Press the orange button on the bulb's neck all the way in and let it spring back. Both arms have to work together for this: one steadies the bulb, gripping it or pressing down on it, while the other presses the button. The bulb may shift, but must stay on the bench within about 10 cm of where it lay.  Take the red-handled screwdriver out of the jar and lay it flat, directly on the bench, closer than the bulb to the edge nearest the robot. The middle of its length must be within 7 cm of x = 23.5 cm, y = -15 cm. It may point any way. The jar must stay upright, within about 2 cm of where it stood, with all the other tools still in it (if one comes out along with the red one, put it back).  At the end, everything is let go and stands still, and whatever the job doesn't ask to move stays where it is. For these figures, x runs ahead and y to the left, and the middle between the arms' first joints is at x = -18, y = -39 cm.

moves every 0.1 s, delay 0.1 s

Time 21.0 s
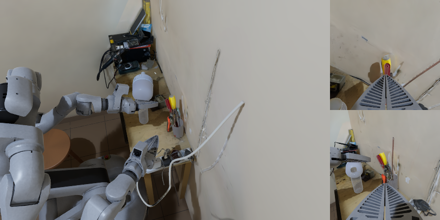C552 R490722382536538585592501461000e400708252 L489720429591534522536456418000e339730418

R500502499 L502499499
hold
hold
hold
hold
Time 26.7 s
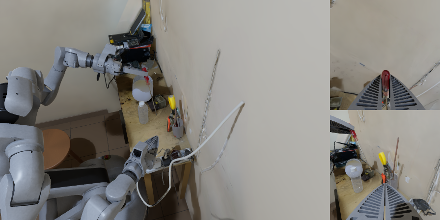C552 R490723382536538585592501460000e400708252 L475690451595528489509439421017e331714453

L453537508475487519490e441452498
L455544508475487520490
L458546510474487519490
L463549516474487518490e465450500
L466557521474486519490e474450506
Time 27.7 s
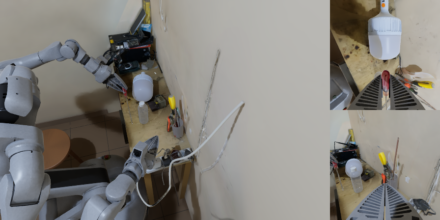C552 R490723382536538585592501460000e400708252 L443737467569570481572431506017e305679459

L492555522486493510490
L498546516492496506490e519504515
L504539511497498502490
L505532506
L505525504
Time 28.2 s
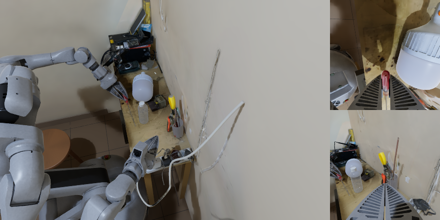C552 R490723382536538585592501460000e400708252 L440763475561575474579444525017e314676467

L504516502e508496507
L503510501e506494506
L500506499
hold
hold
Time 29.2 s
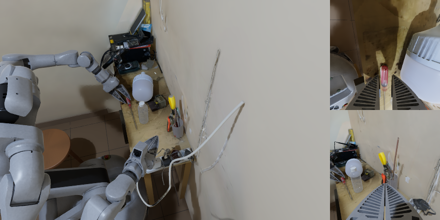C552 R490723382536538585592501460000e400708252 L442769476562574475578443524031e317675470

L497503498
L497503498
L497503498
L496503498
L494497499
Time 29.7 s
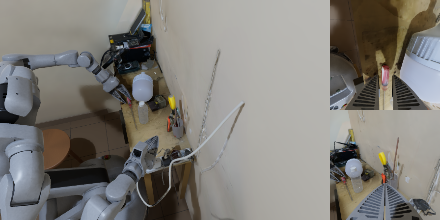C552 R490723382536538585592501460000e400708252 L442769476562574475578443525033e316675470

L491491501
L489476502502501499500
L486465502504502498500
L486459500509503497500
L488456499514505496500e473477482
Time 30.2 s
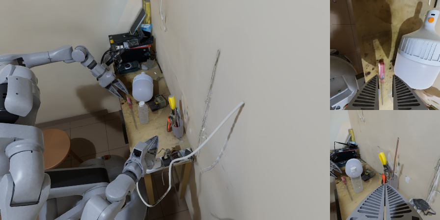C552 R490723382536538585592501460000e400708252 L438757478563574478577440520035e311673466

L491469497512504497500e480474488
L492485494507503499500
L495495498
L498498500
hold
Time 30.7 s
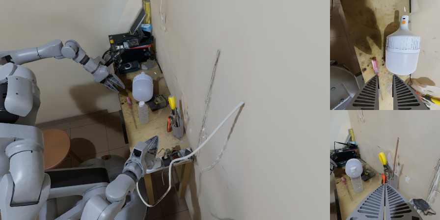C552 R490723382536538585592501460000e400708252 L435746478566574486575434507035e303666461

hold
hold
hold
hold
hold
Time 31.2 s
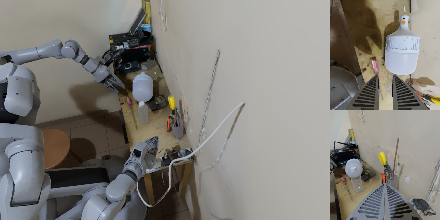C552 R490723382536538585592501460000e400708252 L435746478566574486575434507035e303666461

hold
hold
hold
hold
hold
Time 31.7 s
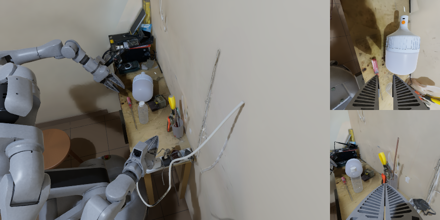C552 R490723382536538585592501460000e400708252 L435746478566574486575434507035e303666461

hold
hold
hold
hold
hold
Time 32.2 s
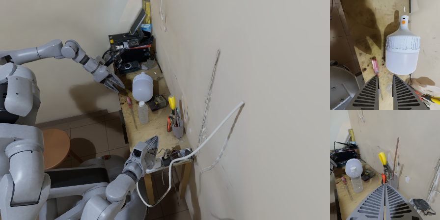C552 R490723382536538585592501460000e400708252 L435746478566574486575434507035e303666461

done
